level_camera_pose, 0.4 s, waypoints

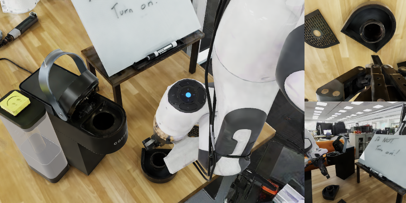R 25 773 494, -12 94 31, -86 6 -51, 0. Camera 923, 0 77 64, 100 0 0
R506693374488594531414506449000

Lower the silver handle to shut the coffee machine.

R502651382486597518432504427000
